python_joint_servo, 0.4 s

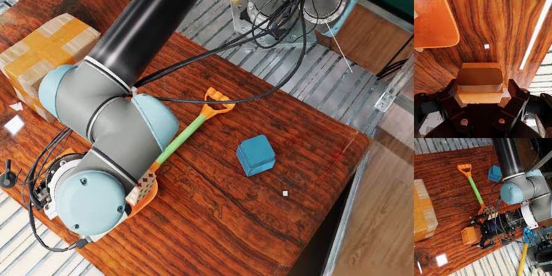R joints 2 -48 67 -99 -127 -74, 708 -68 43, -9 -61 -78, 99 -15 0, 86. Camera 774 341 745, -40 -28 -87, -62 78 4
arm.servo_j([0.038, -0.844, 1.171, -1.724, -2.215, -1.298])
arm.gripper.move(0.086)

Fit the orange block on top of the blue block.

arm.servo_j([0.039, -0.837, 1.173, -1.724, -2.220, -1.296])
arm.gripper.move(0.027)
